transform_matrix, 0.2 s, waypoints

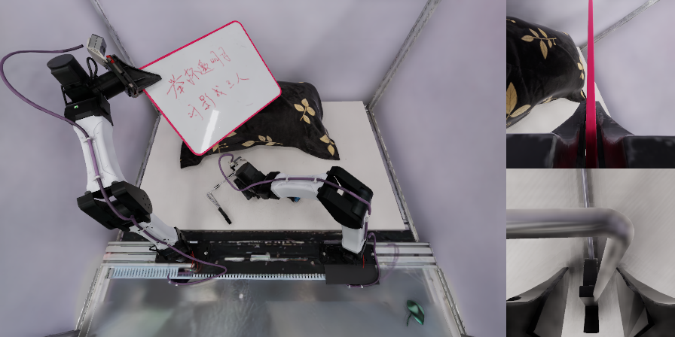R 261 59 20, 49 37 -79, 66 -75 7, 46. L 424 319 452, 73 -69 -3, -41 -47 78, 3. Camera -111 13 855, 49 3 -87, 1 -100 -3
right matrix: 0.565 0.660 0.494 0.261 0.553 -0.748 0.367 0.059 0.612 0.065 -0.788 0.020; gripper: 0.046
left matrix: 0.552 -0.408 0.727 0.424 0.555 -0.470 -0.686 0.319 0.622 0.783 -0.033 0.452; gripper: 0.003

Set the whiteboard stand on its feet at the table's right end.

right matrix: 0.572 0.655 0.494 0.261 0.557 -0.752 0.352 0.056 0.602 0.074 -0.795 0.016; gripper: 0.041
left matrix: 0.552 -0.419 0.721 0.424 0.544 -0.474 -0.692 0.319 0.632 0.775 -0.033 0.452; gripper: 0.000
